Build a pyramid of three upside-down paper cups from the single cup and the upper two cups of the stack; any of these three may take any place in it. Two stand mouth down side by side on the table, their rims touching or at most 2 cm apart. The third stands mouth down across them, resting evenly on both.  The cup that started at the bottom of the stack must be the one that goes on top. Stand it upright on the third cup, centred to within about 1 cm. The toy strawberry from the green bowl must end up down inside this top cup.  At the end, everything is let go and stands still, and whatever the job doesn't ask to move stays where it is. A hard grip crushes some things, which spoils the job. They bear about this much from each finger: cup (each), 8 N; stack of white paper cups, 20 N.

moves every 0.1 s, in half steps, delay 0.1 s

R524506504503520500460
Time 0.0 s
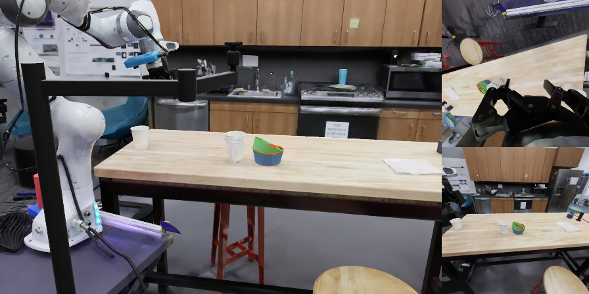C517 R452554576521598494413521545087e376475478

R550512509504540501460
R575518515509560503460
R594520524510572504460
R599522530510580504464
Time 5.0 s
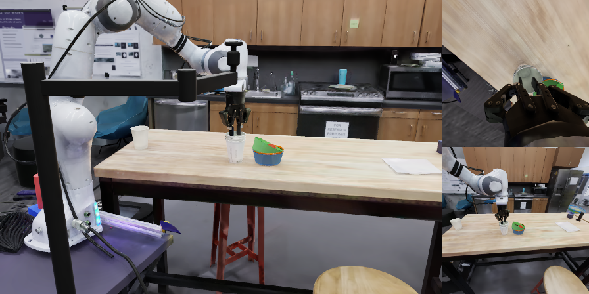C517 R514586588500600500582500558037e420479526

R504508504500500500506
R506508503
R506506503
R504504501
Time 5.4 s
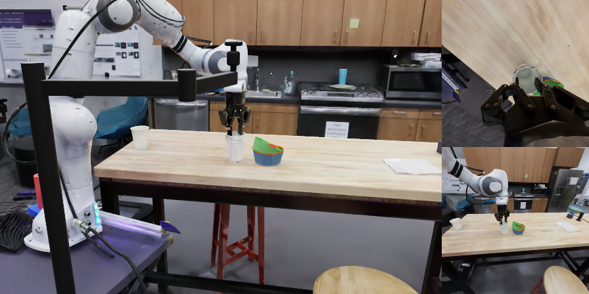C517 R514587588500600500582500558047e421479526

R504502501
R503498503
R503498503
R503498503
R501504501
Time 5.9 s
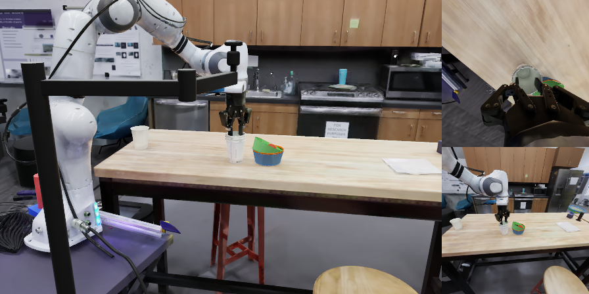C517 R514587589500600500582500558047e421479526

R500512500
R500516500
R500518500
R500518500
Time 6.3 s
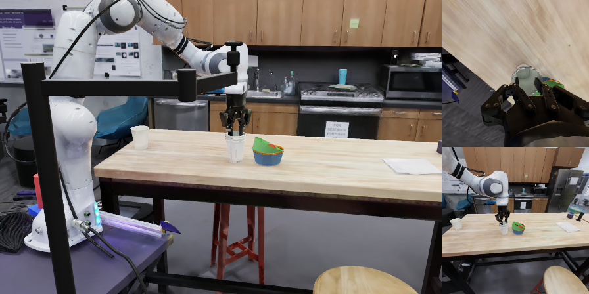C517 R515589589500600499582500558047e422480527

R499518499
R499514499
R497510497
R497508497
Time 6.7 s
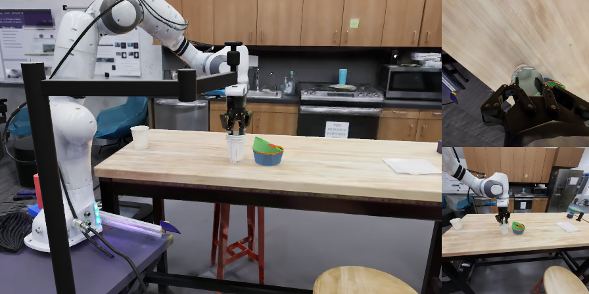C517 R515590589500600499582500558047e422480527

R496508496
R496508496
R494508497
R494508497
R494508497
R494506497
R494506497
R494504497
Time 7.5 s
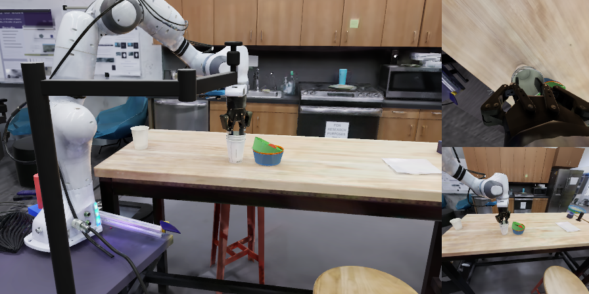C517 R515591589501600500582500558047e422480527

R496504499
R496470499
R496434499
R496388499
R493346496
R487320493503500503500
R482312493506502506500
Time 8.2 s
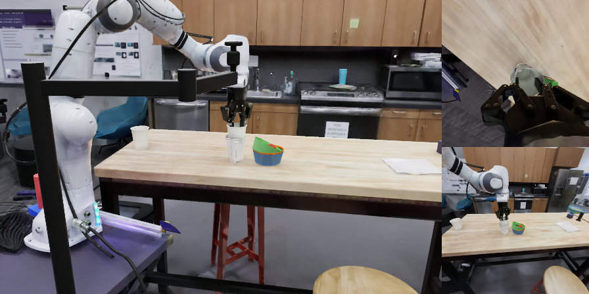C517 R516579590501600501582499558047e420478525

R450360496527506518500
R424412501547510526500
R405478497561512535500
R394524488568512536500
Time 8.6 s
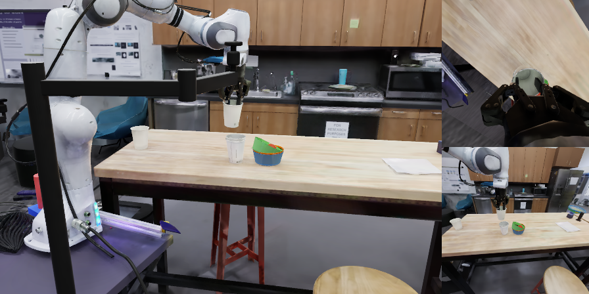C517 R510561593493598517585496553047e414475519

R391554488571514533500
R390568490572516532500
R385574494572516532500
R388574497574516530500
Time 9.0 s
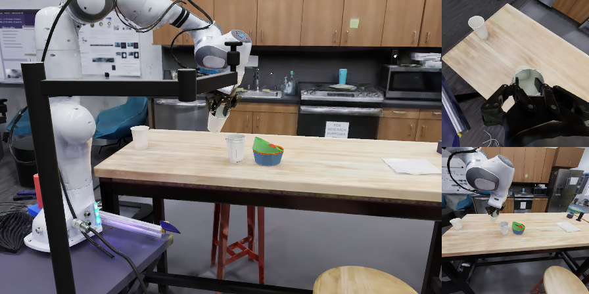C517 R496570593477582553590497544047e409473513

R391572500572516529500
R394572503574516528500
R417574502560510522500
R445578505544506515500
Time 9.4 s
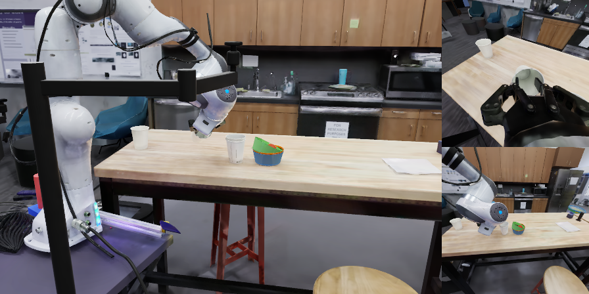C517 R479585593473553581595499532047e411473513

R476566507527500507500
R493550513517496503500
R503518514514494500500
R507492515513494498500
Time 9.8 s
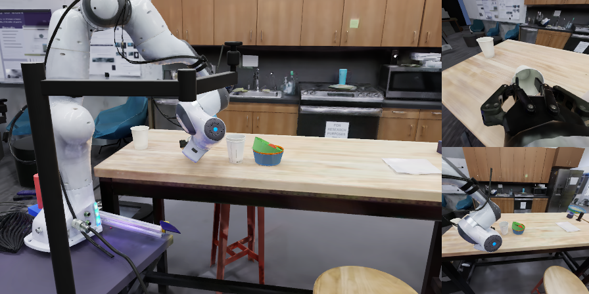C517 R473600592474542587596501529047e419476518

R510476515511496497500
R510470515510496498500
R509470514510496498500
R507470513510496498500
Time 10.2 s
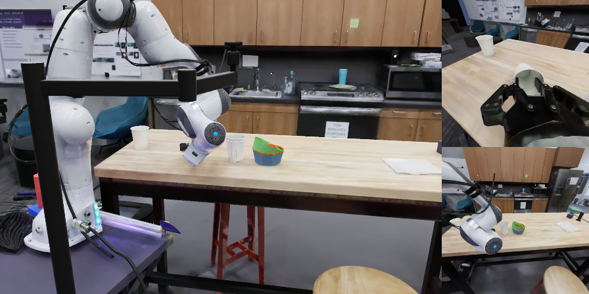C517 R473601592473542587596500529047e422478519

R507476510508496500500
R503484506506496500500
R500492503
R496500501
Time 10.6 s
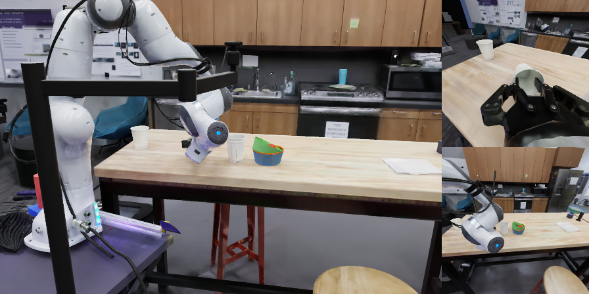C517 R475598594473538588595498530047e422478519

R494504500
R494504500
R496504499
R497504497
